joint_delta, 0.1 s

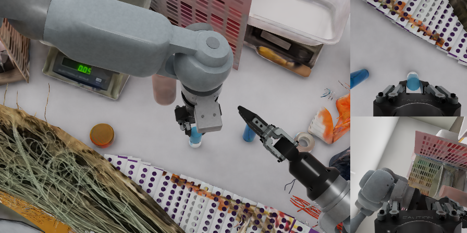R joints -2 31 -70 74 118 -19 -69, 469 -131 243, 24 97 8, 35 -1 -94, 49. L joints -15 -79 70 -74 8 16 72, 464 -45 58, 0 0 -100, -64 77 0, 28. Camera 110 -203 952, 37 22 -90, 51 -86 0

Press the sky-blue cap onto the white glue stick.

R500500500500500500500501 L509496504510504494491486
